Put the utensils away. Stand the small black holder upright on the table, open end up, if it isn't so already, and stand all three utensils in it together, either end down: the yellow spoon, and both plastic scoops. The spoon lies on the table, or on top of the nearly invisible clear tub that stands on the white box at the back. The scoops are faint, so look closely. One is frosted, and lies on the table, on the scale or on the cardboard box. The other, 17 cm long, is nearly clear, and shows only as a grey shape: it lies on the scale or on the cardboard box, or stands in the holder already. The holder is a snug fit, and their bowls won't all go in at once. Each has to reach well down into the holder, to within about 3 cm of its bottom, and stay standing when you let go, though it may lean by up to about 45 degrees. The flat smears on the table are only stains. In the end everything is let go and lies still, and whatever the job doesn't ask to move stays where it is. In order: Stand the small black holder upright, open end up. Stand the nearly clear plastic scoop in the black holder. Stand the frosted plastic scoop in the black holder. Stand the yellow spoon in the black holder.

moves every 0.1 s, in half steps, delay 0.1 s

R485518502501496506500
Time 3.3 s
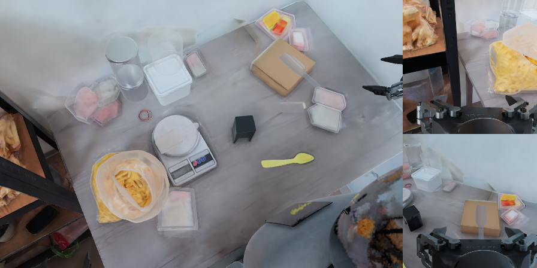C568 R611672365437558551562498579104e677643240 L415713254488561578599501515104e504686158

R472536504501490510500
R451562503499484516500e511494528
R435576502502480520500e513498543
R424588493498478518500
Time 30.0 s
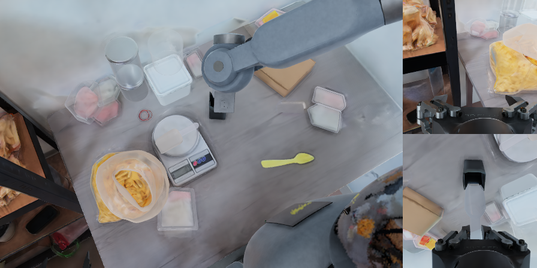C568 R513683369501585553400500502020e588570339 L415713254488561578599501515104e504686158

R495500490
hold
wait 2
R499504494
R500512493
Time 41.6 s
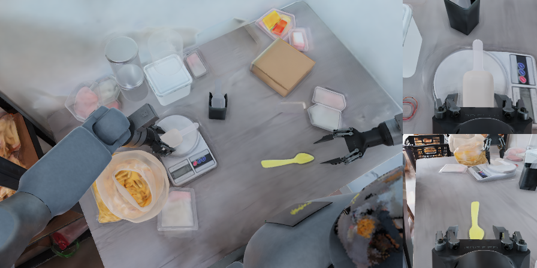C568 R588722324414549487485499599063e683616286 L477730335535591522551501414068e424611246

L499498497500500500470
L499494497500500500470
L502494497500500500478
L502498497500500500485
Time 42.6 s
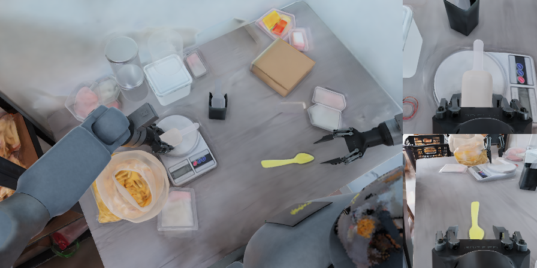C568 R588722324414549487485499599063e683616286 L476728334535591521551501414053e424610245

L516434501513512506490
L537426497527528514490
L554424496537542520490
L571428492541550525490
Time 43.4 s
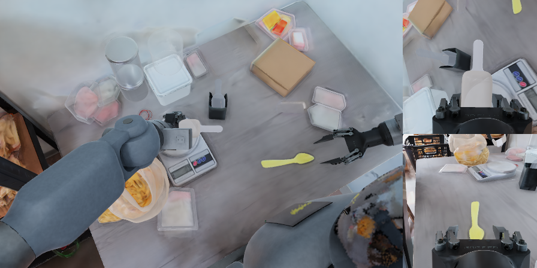C568 R588722324414549487485499599063e683616286 L491702336524584549495551414053e425596235

L558458512541550544490
L556464520539548548490
L550468526538544549490
L544474532536542553490
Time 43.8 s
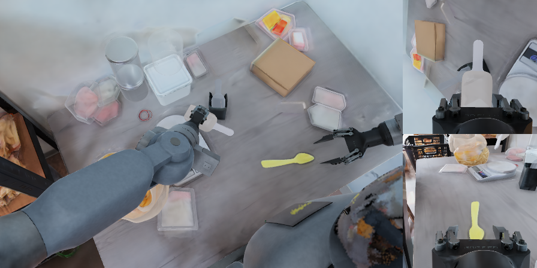C568 R588722324414549487485499599063e683616286 L501693341517573566448564443053e431587242

L542480535536542555490e558460581
L535484543535538554490e567468586
L530494542530532554490
L523496547527526552490
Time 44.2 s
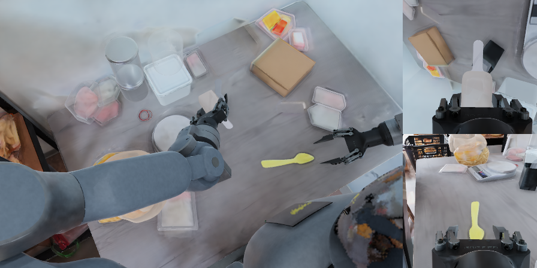C568 R588722324414549487485499599063e683616286 L509689350512559580414546479053e443579259

L516498547524522548490e552508568
L510500548524520545490e520538552
L513506548520516540490
L514504539516512531490
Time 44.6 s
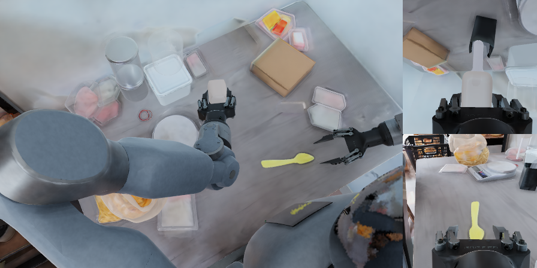C568 R588722324414549487485499599063e683616286 L512687360507546588401514500053e455579273

L505504529511508523490e514524527
L499508513504504512490e498518511
L502504504
hold
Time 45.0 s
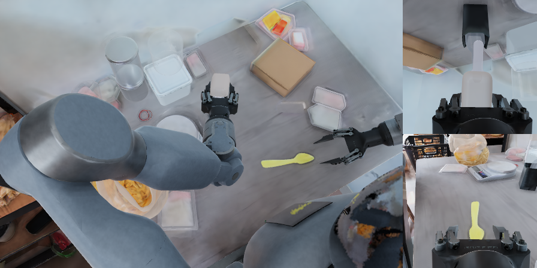C568 R588722324414549487485499599063e683616286 L513688365506541591400500506053e459582279

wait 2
L506506506
L508510510
L507512511e471542501
L505512510e459552498
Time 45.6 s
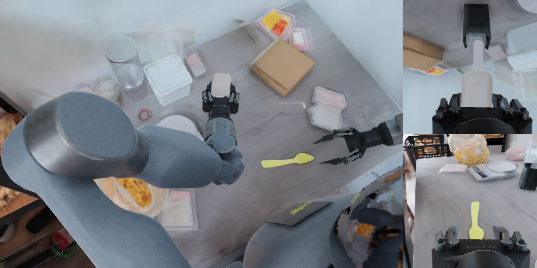C568 R588722324414549487485499599063e683616286 L514689366506541591400500507053e459583280

L497516508
L502514508
L501516506e472546497
L501518503e462556493
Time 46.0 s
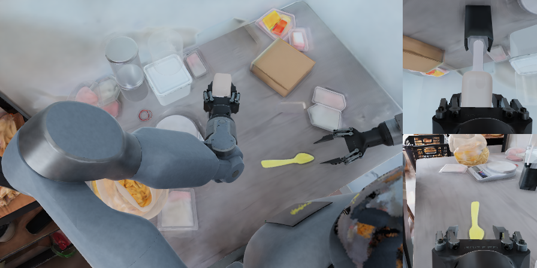C568 R588722324414549487485499599063e683616286 L515692368506541591400500507053e454591280

L497520501
L501516503
L498516503e474548493
L497520501e465558488
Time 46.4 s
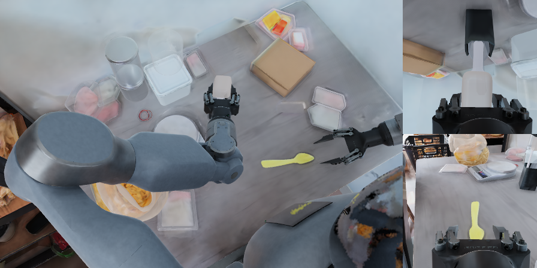C568 R588722324414549487485499599063e683616286 L515695368506541591400500507053e450599280

L496520500
L502516501
L499516502e477550488
L497520501e469562481
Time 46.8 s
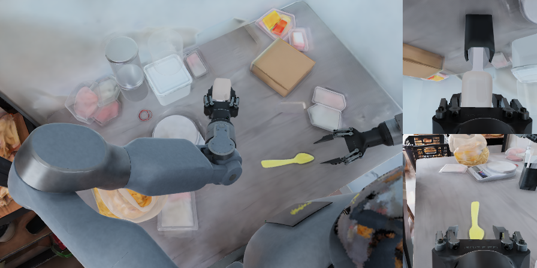C568 R588722324414549487485499599063e683616286 L515699368506541591400500507053e446607278

L494522501
L499516502
L499514502e487540490
L500518500e483548485
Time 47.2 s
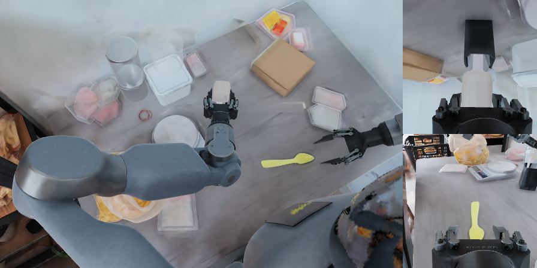C568 R588722324414549487485499599063e683616286 L515703368506541591400500507053e442615276

L496518500
L499512502
L496506502
Le494514494
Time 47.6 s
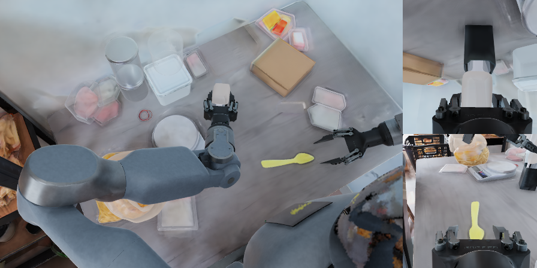C568 R588722324414549487485499599063e683616286 L514706368506541591400500507053e441621275

Le494512494
hold
hold
hold
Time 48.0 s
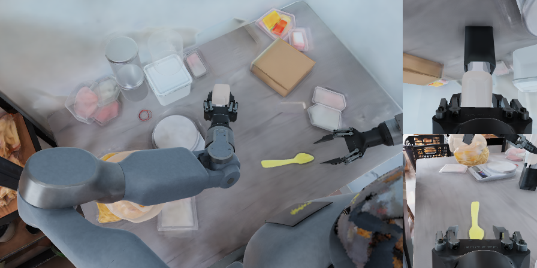C568 R588722324414549487485499599063e683616286 L514706368506541591400500507053e440622274

L499498502500498500522
L500498500500500500522
L501498498500500500518
L499500497500500500506e494512491
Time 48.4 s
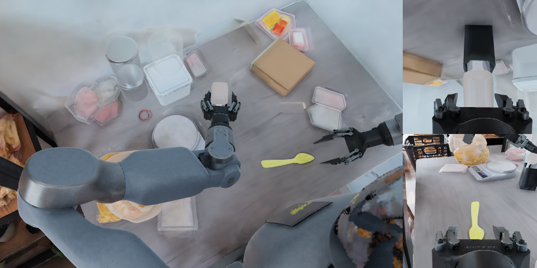C568 R588722324414549487485499599063e683616286 L514706368506541591400500506071e440622274

L500492488e490508486
L501486479
L502472466
L499460460
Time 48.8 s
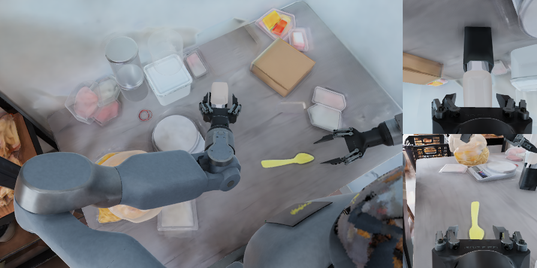C568 R588722324414549487485499599063e683616286 L514704365505541591400500506074e438623272

L501464461
L503470464
L503484480
L503494492e494504491
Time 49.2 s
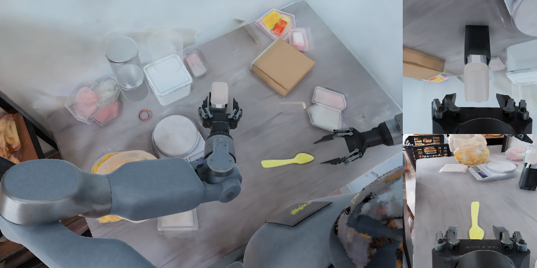C568 R588722324414549487485499599063e683616286 L514698359506541591400501506074e435619268

Le496506495
hold
hold
hold
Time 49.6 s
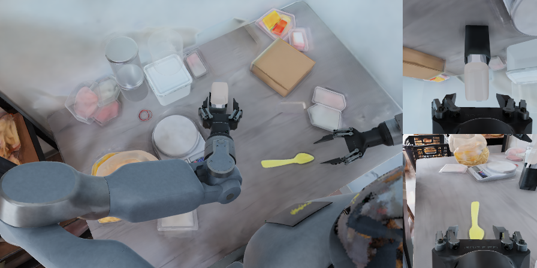C568 R588722324414549487485499599063e683616286 L514697358506541591400500506074e434619266

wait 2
L484496488498506499500
L470494477496512500500
L442490461493518503500
L436486451493526503500
Re504512486 L424484448495524504500
